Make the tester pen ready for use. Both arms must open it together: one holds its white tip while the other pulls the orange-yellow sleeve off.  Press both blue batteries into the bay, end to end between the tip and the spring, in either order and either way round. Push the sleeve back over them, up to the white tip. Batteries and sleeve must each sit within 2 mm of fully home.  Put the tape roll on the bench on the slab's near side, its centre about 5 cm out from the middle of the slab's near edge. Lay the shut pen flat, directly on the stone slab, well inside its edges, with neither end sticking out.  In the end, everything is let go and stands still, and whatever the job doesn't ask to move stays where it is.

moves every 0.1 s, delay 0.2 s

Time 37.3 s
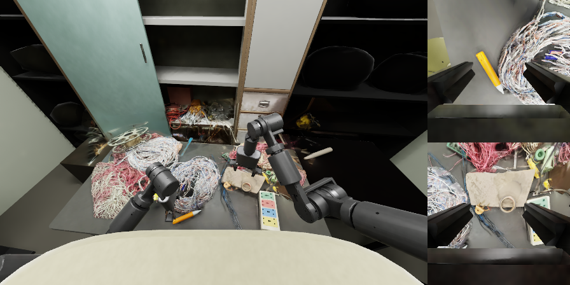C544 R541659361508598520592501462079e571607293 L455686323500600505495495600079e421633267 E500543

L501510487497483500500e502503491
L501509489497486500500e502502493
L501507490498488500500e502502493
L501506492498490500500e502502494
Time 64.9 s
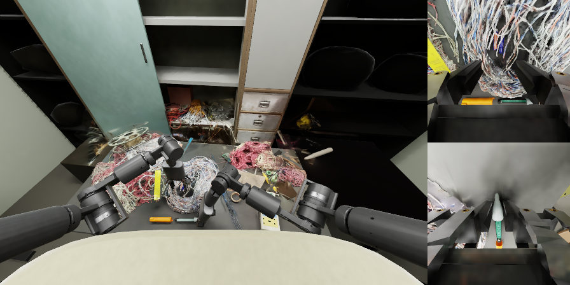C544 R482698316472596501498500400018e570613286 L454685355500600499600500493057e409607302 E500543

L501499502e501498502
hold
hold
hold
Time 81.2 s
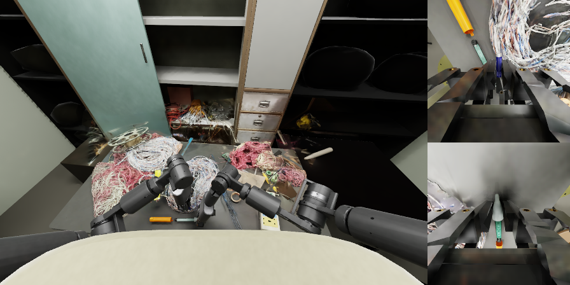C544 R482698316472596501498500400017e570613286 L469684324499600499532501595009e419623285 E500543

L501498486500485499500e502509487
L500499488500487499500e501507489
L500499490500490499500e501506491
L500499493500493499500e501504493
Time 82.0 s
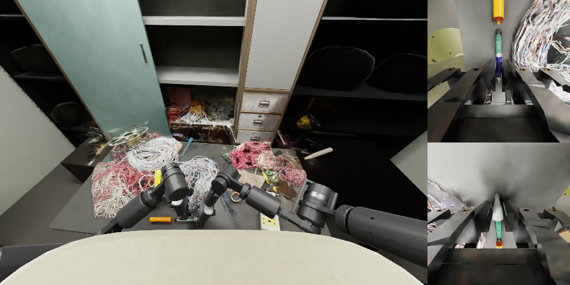C544 R482698316472596501498500400017e570613286 L469682317501600499501501600009e420628278 E500543

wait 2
L500505500
L500509500
L500509500
L500508500500500499500
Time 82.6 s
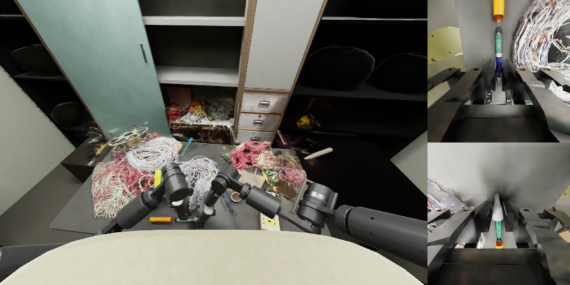C544 R482698316472596501498500400017e570613286 L470684317502600500501500600009e420628277 E500543

L501507500e502504492
L501507499e504504491
L501506499
L500505500
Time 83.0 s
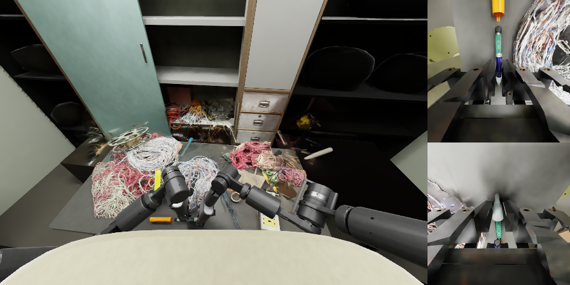C544 R482698316472596501498500400017e570613286 L469687316502600500501500600009e420630275 E500543

L500504500
L500504500
L500504500
L500504500
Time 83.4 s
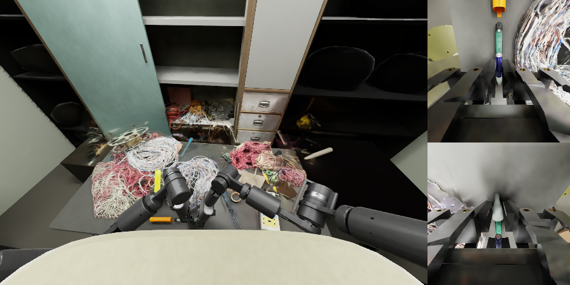C544 R482698316472596501498500400017e570613286 L470689316503600500501500600009e420630274 E500543

L500504500
L500504500500499499500
L500503500
L500503500
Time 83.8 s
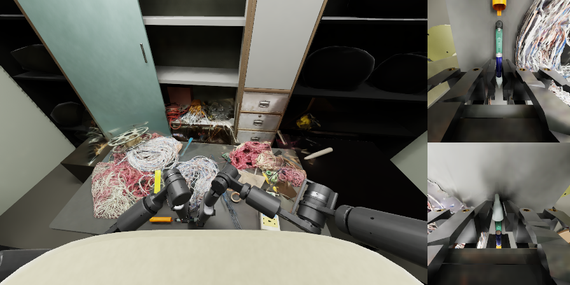C544 R482698316472596501498500400017e570613286 L470691316503600499501501600009e420630274 E500543

L500503500
L500504500
L500504500
L500503500
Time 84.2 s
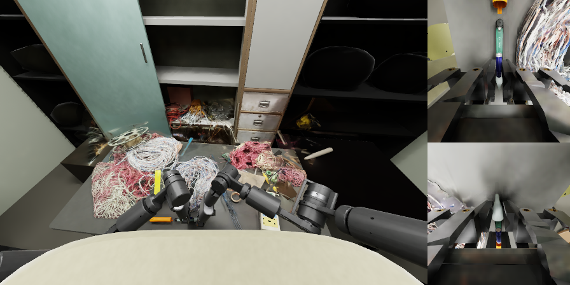C544 R482698316472596501498500400017e570613286 L470692316504600500500500600009e419631273 E500543

L500503500
L500502500
hold
hold
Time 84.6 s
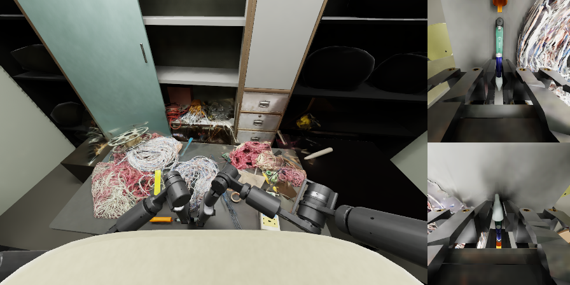C544 R482698316472596501498500400017e570613286 L470693316504600500500500600009e419631273 E500543

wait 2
L502502500
L504503500
L504503500
L504503500
L503502500
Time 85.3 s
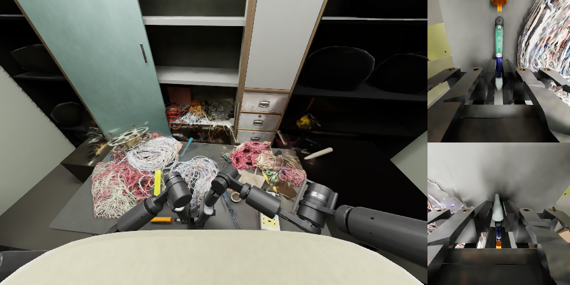C544 R482698316472596501498500400017e570613286 L471694316503600500500500600009e419631273 E500543

L500502500
L498503500
L499502500
L499502500
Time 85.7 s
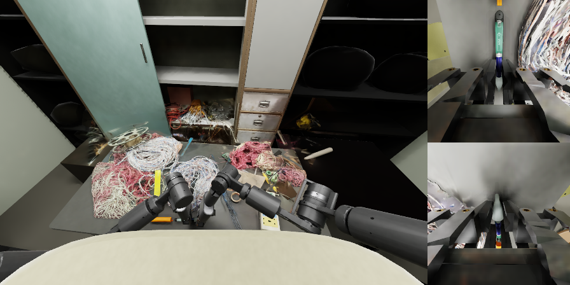C544 R482698316472596501498500400017e570613286 L472695316504600500500500600009e419631273 E500543

L498503500
L499503500
L501501500
L503499500
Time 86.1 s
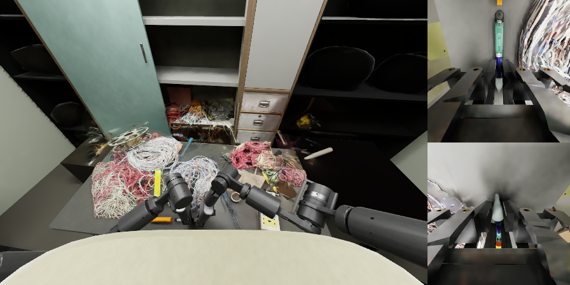C544 R482698316472596501498500400017e570613286 L471696316504600500500500600009e419631272 E500543

L503499501
L503499501
L503499501
L503499501
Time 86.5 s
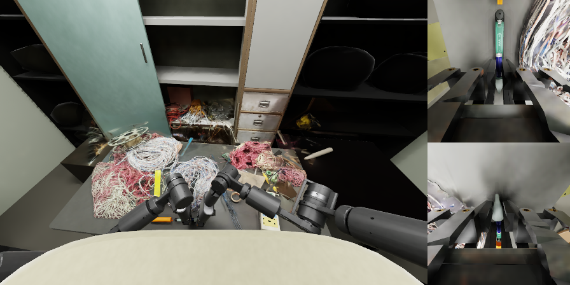C544 R482698316472596501498500400017e570613286 L472696316503600499500501600009e420631272 E500543

L503499501
L504498500
L503499500
L502499500
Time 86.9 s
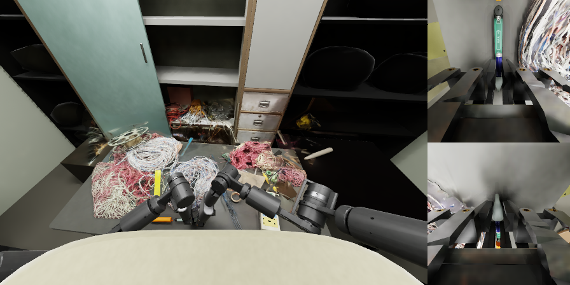C544 R482698316473596501498500400017e570613286 L473696317503600499500501600009e420631273 E500543

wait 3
L500501499
L499501498
L498501498
L498501498
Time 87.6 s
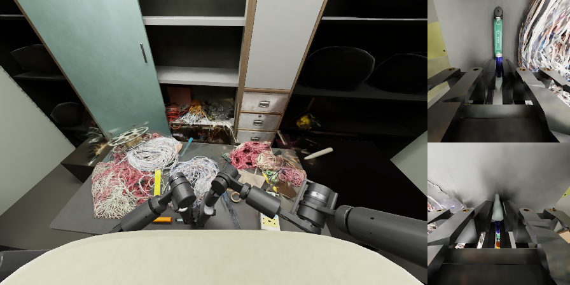C544 R483698316473596501498501400017e570613286 L473696317503600500500500600009e421631273 E500543

L499501498500500500514
L500501499500500500512
L500500500500500500510
hold
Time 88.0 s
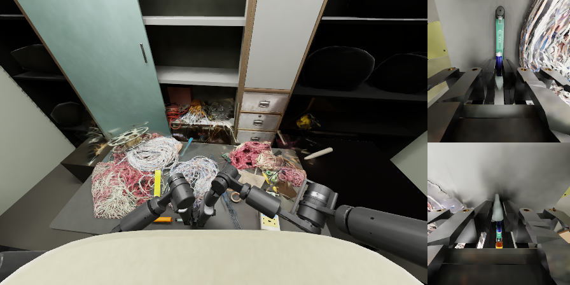C544 R482698317473596501498501400017e570613286 L473696316503600500500500600019e421631272 E500543

hold
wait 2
L501494501
L501488501
L501486501
